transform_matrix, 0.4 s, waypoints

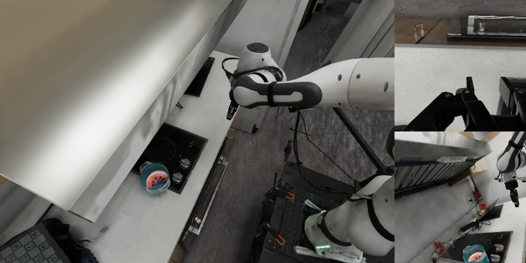R 529 -241 337, 11 3 -99, -6 100 2, 38. Camera 410 357 1065, 24 -51 -83, -90 -43 0
matrix: -0.992 -0.057 0.114 0.529 -0.055 0.998 0.028 -0.241 -0.116 0.022 -0.993 0.337; gripper: 0.038

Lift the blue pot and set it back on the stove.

matrix: -0.926 -0.078 0.369 0.579 -0.067 0.997 0.044 -0.081 -0.371 0.016 -0.928 0.338
